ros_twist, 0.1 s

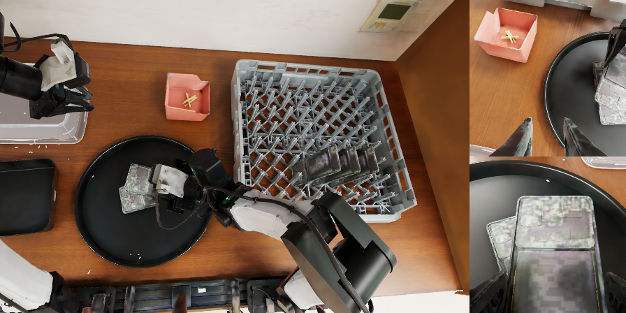R 261 61 71, 26 77 -58, 96 -20 18, 73. L 384 205 240, 19 -64 -75, -97 -25 -3, 25. Camera 48 -12 760, 39 -15 -91, -3 -99 15

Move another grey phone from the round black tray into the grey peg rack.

right_twist: {linear: {x: 0.045, y: -0.089, z: 0.087}, angular: {x: 0.19, y: -0.63, z: -0.22}}
right_gripper: {position: 0.054}
left_twist: {linear: {x: 0.000, y: 0.000, z: 0.000}, angular: {x: 0.00, y: 0.00, z: 0.00}}
left_gripper: {position: 0.025}
